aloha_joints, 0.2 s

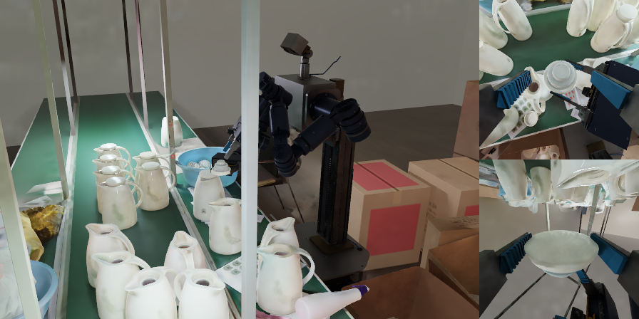R joints 127 -114 23 49 -83 -14 109, 467 195 285, 62 78 0, -78 62 1, 77. L joints -147 -87 152 -126 -31 123 -69, 449 206 368, 55 -14 -82, -25 -97 0, 81. Camera 950 1741 926, -32 -88 -34, -94 34 0
[-2.559, -1.514, 2.658, -2.206, -0.536, 2.142, -1.199, 0.88, 2.219, -1.983, 0.396, 0.855, -1.444, -0.243, 1.910, 0.84]

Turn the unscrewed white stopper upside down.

[-2.533, -1.502, 2.675, -2.199, -0.508, 2.113, -1.188, 0.87, 2.219, -1.983, 0.396, 0.856, -1.444, -0.243, 1.910, 0.40]
